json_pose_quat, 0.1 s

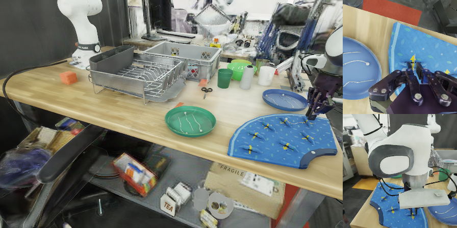R 476 -192 43, 2 -1 -100, -81 59 -2, 16. Camera 179 524 414, 75 -38 -54, -44 -90 2
{"arm": {"position": [0.476, -0.192, 0.043], "rotation": [0.005, -0.455, 0.890, -0.007], "gripper": 0.016}}

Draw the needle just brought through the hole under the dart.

{"arm": {"position": [0.462, -0.200, 0.038], "rotation": [0.000, -0.461, 0.888, 0.003]}}
